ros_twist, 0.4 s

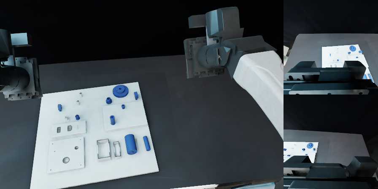R 346 -230 231, 74 3 -67, 3 -100 0, 47. L 341 228 216, 69 -5 -72, -5 -100 2, 29. Camera -115 0 707, 64 -10 -76, -15 -99 0

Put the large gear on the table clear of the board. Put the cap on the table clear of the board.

right_twist: {linear: {x: 0.132, y: 0.200, z: -0.132}, angular: {x: -0.01, y: 0.19, z: 0.40}}
right_gripper: {position: 0.046}
left_twist: {linear: {x: 0.083, y: -0.103, z: -0.210}, angular: {x: 0.11, y: 0.64, z: -0.26}}
left_gripper: {position: 0.028}
